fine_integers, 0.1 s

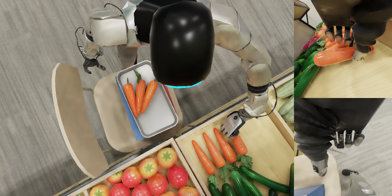R -47 -275 145, 30 55 -78, -1 82 57, 72, tips -17 -65 142, -16 -158 135, 5 -90 98, 16 -93 90, 31 -98 80. L 295 272 254, 51 34 -79, 37 -92 -16, 24, tips -13 90 135, -15 126 132, -3 95 93, 11 100 86, 25 101 78. Camera 230 -67 1159, -11 1 -99, 10 100 0
-4725,-27479,14548,1116,27190,8502,7198,-1670,-6489,14207,-1633,-15803,13533,460,-9043,9848,1635,-9254,9035,3135,-9805,8030,29469,27219,25408,-27079,-4480,-8583,2363,-1280,8989,13517,-1460,12637,13237,-294,9526,9305,1094,9955,8631,2537,10074,7784

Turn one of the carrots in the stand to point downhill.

-4736,-27505,14560,1118,27190,8496,7200,-1675,-6487,14207,-1633,-15803,13533,459,-9043,9848,1635,-9254,9034,3135,-9805,8028,29222,26617,25889,-25553,-5106,-7493,1010,-1281,8986,13518,-1459,12636,13237,-296,9526,9294,1095,9955,8631,2537,10074,7783
